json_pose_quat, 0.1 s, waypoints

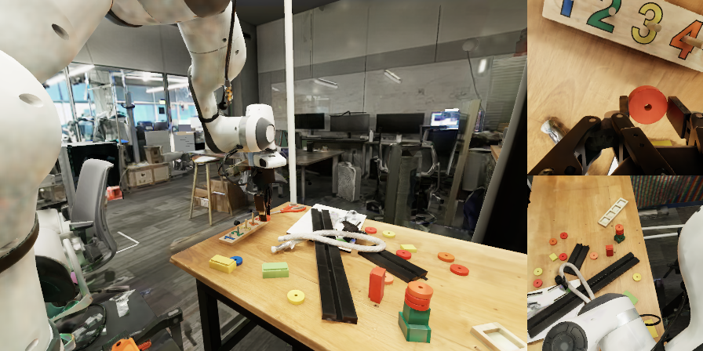R 586 317 64, 1 0 -100, 82 58 1, 36. Camera 78 -290 375, 63 75 -22, 76 -65 -3
{"arm": {"position": [0.586, 0.317, 0.064], "rotation": [0.006, 0.459, 0.889, 0.003], "gripper": 0.036}}

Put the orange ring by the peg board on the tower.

{"arm": {"position": [0.572, 0.270, 0.138], "rotation": [0.000, 0.420, 0.908, 0.000], "gripper": 0.000}}
